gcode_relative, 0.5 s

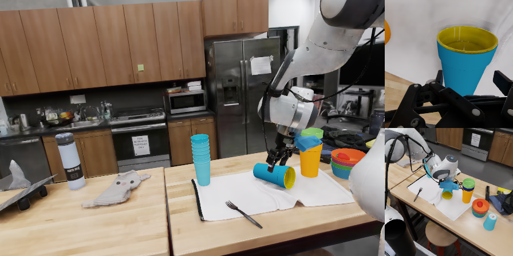R 514 -77 67, 19 20 -96, -40 91 11, 88. Camera -207 435 494, 94 -23 -25, -27 -96 -10

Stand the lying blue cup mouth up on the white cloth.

G91 G1 X3.4 Y3.6 Z-18.3 A-0.1 B0.1 C-0.1 S48.4
